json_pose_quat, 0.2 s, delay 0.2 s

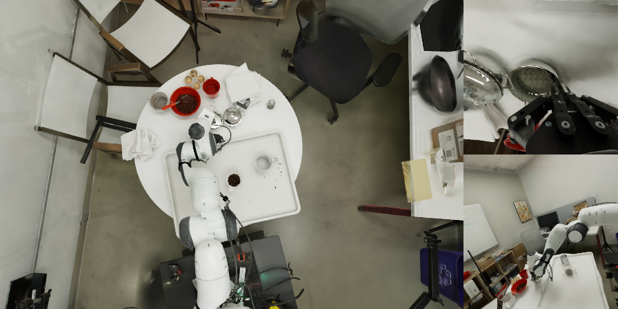R 833 -96 25, 35 -11 -93, -1 99 -12, 8. Camera 419 -137 1506, 14 -4 -99, -23 -97 0
{"arm": {"position": [0.833, -0.096, 0.025], "rotation": [0.177, -0.014, 0.982, -0.060], "gripper": 0.008}}

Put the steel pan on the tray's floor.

{"arm": {"position": [0.831, -0.096, 0.025], "rotation": [0.173, -0.013, 0.983, -0.060], "gripper": 0.000}}
